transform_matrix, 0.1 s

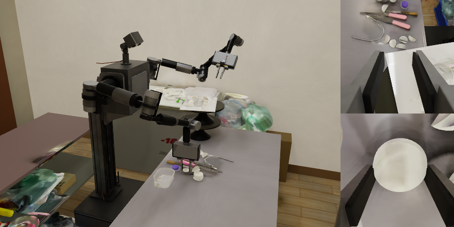R 465 -196 34, 0 0 -100, 100 2 0, 40. L 539 264 488, -16 -57 -80, -99 7 14, 22. Camera 910 -1675 941, -32 88 -34, 94 34 0
right matrix: -0.018 1.000 0.004 0.465 1.000 0.018 -0.002 -0.196 -0.002 0.004 -1.000 0.034; gripper: 0.040
left matrix: 0.022 -0.987 -0.159 0.539 -0.816 0.074 -0.574 0.264 0.578 0.142 -0.803 0.488; gripper: 0.022

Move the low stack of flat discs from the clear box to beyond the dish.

right matrix: -0.029 1.000 0.004 0.464 1.000 0.029 -0.002 -0.196 -0.002 0.004 -1.000 0.023; gripper: 0.036
